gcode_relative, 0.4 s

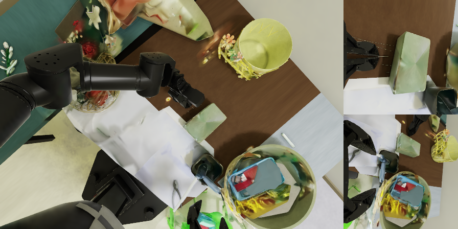R 266 -210 197, 56 14 -82, 20 -98 -3, 92. L 467 125 18, 7 -47 -88, -99 -16 0, 1. Camera 341 99 840, 4 5 -100, 77 -64 0

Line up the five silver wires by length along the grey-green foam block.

T2 G91 G1 X0.5 Y-0.6 Z-0.1 A0.0 B-0.2 C-0.1 S0.0
